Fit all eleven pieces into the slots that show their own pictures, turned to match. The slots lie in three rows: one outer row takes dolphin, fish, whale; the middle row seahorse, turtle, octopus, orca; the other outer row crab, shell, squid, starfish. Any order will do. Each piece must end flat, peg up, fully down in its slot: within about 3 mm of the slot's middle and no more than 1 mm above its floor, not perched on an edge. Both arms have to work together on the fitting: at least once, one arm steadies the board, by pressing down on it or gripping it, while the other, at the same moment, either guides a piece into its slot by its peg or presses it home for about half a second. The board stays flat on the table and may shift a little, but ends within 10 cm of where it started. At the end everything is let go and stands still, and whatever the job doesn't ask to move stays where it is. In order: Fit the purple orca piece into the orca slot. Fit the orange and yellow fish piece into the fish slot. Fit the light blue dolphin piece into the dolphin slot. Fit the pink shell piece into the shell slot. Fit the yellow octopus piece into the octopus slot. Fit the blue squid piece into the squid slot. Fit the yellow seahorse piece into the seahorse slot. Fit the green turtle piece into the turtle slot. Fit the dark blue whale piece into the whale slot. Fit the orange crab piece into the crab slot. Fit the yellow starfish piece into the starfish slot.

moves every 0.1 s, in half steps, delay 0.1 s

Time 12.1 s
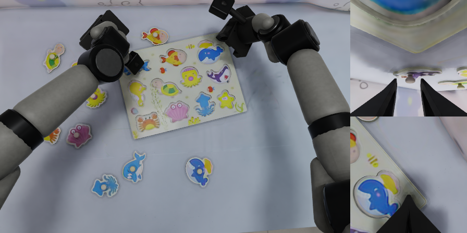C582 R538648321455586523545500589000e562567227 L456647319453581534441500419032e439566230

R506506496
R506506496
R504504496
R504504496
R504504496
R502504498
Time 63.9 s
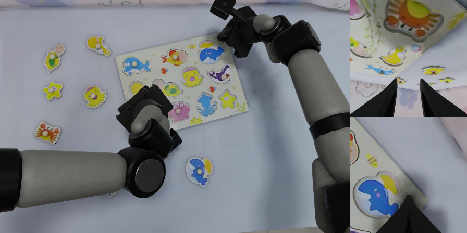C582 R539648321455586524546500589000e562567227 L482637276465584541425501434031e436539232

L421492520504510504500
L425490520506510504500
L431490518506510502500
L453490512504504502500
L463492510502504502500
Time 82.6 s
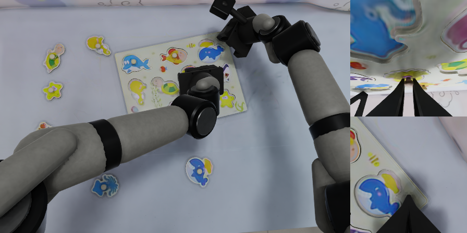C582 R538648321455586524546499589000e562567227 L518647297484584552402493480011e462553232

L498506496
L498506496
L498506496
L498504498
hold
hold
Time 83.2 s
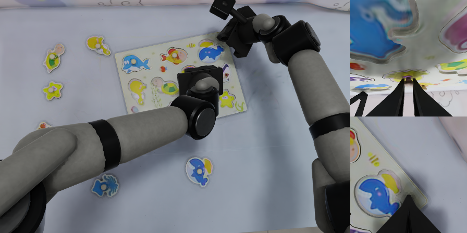C582 R538648321455586524546499589000e562567227 L518647297484583553402493481011e462553232

L500500498500500500522
L500500500500500500522
L502484502500500500515
L502468502
L493448488500494498500
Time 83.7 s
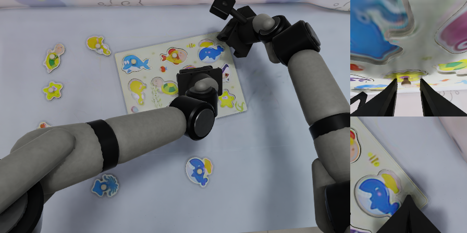C582 R538648321455586524546499589000e562567227 L518647296484583553402493482031e460552233

L477436479500490498500
L462452464498486498500
L450472457498482500500
L448484451498480500500
L451492445496482500500
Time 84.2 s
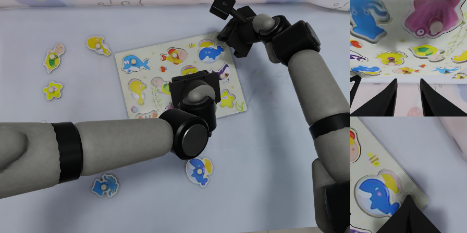C582 R538648321455586524546499589000e562567227 L512636287481585550404495472031e450543234

L453494445496482500500
L453496449498482498500
L453498447498482498500e458500494
L451498443496480498500
L453498447498480498500
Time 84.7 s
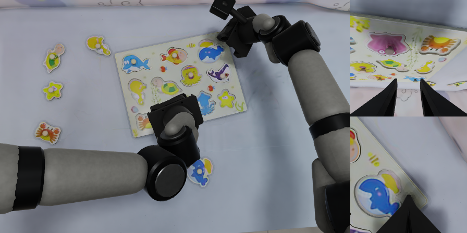C582 R538648321455586524546499589000e562567227 L500636273476586544409496458031e441541233

L453502443496482498500
L455498444498482498500
L457496446498482498500
L457498446498484498500
L457496450498482496500
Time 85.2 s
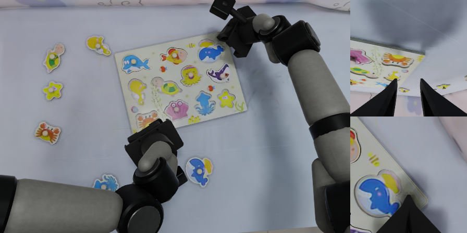C582 R538648321455586524546499589000e562567227 L489636257472588538417497444031e433541231

L457496448498482496500
L457496446498482496500
L457498444498482498500
L459498446500482498500
L461498446498482496500
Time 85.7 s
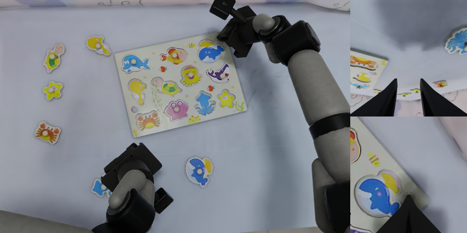C582 R538648321455586524546499589000e562567227 L478636244469589533427499432031e426541228

L461500444498484496500e469514484
L463502448498484496500
L476504461496488498500
L483502473498490498500
L483504475500492496500
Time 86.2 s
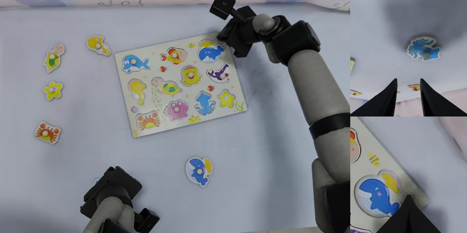C582 R538648321455586524546499589000e562567227 L469636232467590527435500424031e421543225

L482506471498492498500
L487504479500494498500
L495502488500496498500
L497502490
L500506498
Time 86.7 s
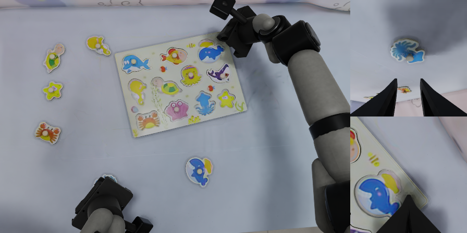C582 R538648321455586524546499589000e562567227 L465637226467591525439500420031e419545224

L502512500
L504514502
L502516506e494522494
L502512508e494520494
L498508500
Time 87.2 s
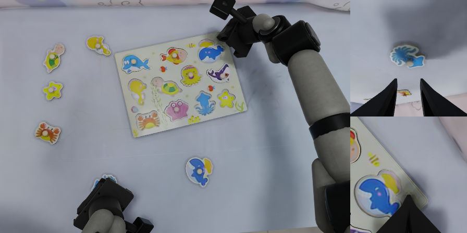C582 R538648321455586524546499589000e562567227 L465640226468591525439501421031e418548223

hold
L502500504
L502500506
L502500506
hold
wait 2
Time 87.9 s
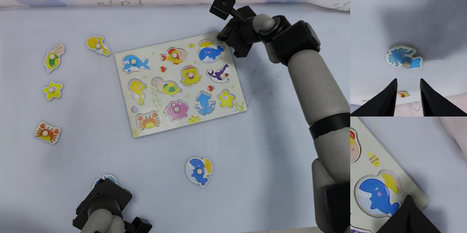C582 R538648321455586524546499589000e562567227 L464641226467591525440500420031e418549223

L504508502502498500500
L508514504502496498500
L508518502
L504518500
L502518502
L502516502
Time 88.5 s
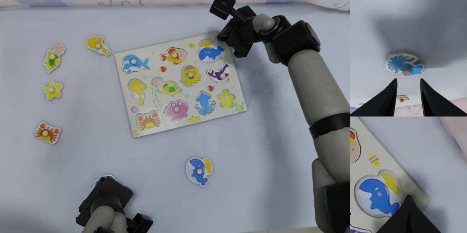C582 R538648321455586524546499589000e562567227 L464644226467591524442500419031e418552222

L504510502
L504510502
L504512504
L504510502
L504504500
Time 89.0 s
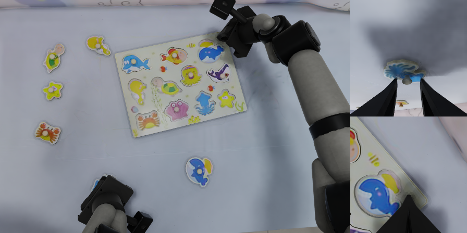C582 R538648321455586524546499589000e562567227 L464648226466591524442500419031e418555222

L504500502e496510496
L504500504e496508496
hold
hold
hold
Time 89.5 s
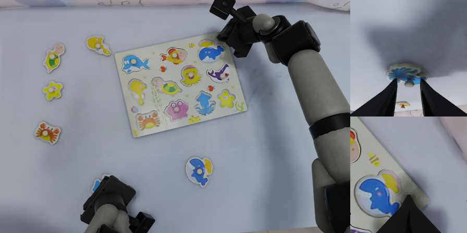C582 R538648321455586524546499589000e562567227 L465648226468591524441501419031e418556221

hold
hold
hold
hold
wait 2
L500500498500500502476
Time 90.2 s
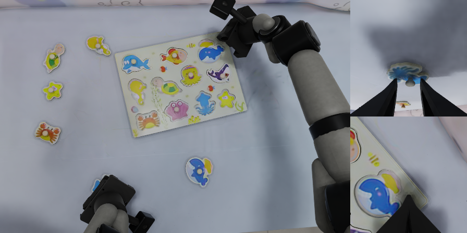C582 R538648321455586524546499589000e562567227 L465648226468591525441501419031e418556221

L500500498500500502476
L500486500500500500488
L500470498
L512456509500510500500
L521450521502518500500
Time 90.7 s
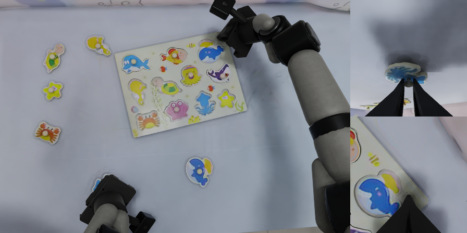C582 R538648321455586524546499589000e562567227 L466645227468591525440501420011e418554222

L534466532502528502500
L542486538500534502505
L552494545500536500500e500492502
L550496547502536500500
L548500545502536500500
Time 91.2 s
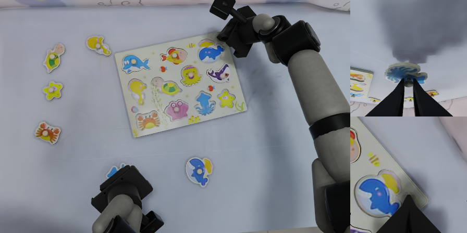C582 R538648321455586524546499589000e562567227 L477639235476591533421501439011e419547224

L548500543502538500500
L550496547502538500500
L552496543502538500500
L554496543502538500500
L552498543500538500500
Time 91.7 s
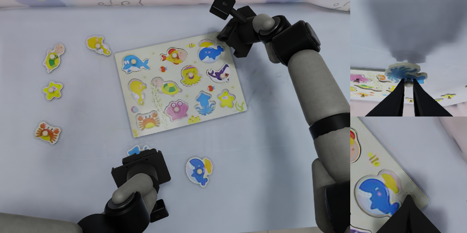C582 R538648321455586524546499589000e562567227 L488639246488591540405501469011e420544225

L554496545500536500500e517494511
L552496545502536500500e519496511
L556498541502538498500
L556500539500540500500
L558494545502538498500
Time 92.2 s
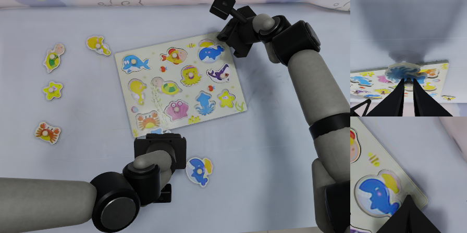C582 R538648321455586524546499589000e562567227 L501640256501591541400501502011e425542228

L558492545502538498500
L556496539500538500500
L558494541502538500500
L560494541502540498500
L562494539500540498500
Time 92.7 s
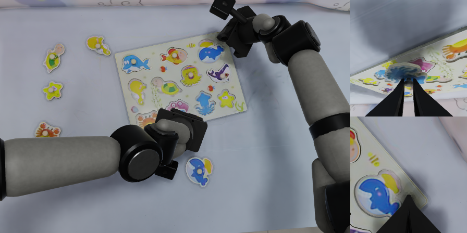C582 R538648321455586524546499589000e562567227 L513640268515591538406501534011e435541232

L558496537500536498500
L554498531502532498500
L543500518500524500500
L532510510500516500500
L526518505500514498500
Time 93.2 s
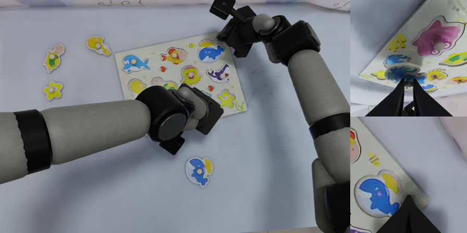C582 R538648321455586524546499589000e562567227 L523640277524591534418500557011e446541234

L518522499498512498500
L516518501498508500500
L514514499500508500500
L512514497
L510514497
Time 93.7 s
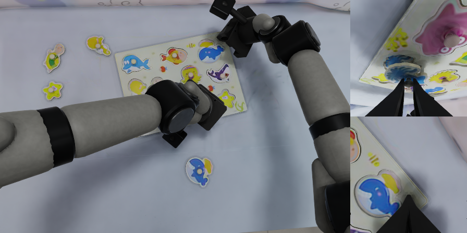C582 R538648321455586524546499589000e562567227 L526643279528591532422501563011e451544234

L506518494
L504516492
L504508494
L504504496
L506502496
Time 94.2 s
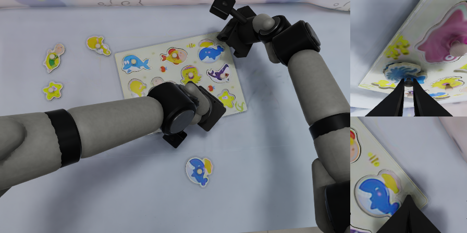C582 R538648321455586524546499589000e562567227 L527646279528591532423501564011e452546234

L506502494
L506500494
L504500496
L504500496
L502500496
hold
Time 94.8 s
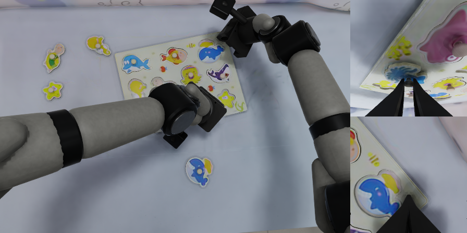C582 R538648321455586524546499589000e562567227 L527646278528591531423501564011e453546234

hold
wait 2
L500504498500498500500
L500506496
L502504500
L504502504
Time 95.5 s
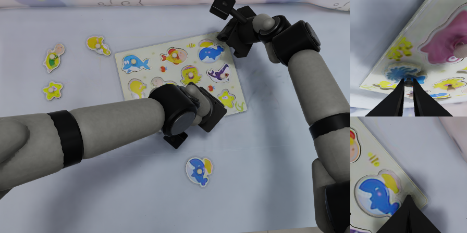C582 R538648321455586524546499589000e562567227 L527646278528591532423501564011e453547234

L506502504
L504502506
L506502500
L510502495
L506504496
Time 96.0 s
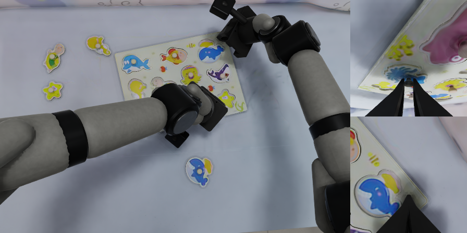C582 R538648321455586524546499589000e562567227 L528647279528591532423501564011e454547234

L502506500
L502504500
hold
hold
hold
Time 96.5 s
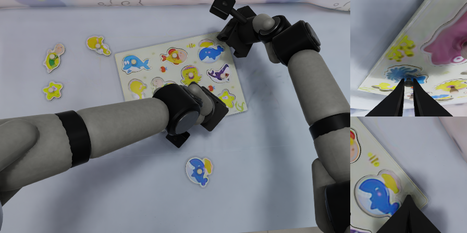C582 R538648321455586524546499589000e562567227 L528648279527591532423501564011e454548234

L500500500500498500522
L498498500500498500522
L498488502500500500514
L498478506
L498462504
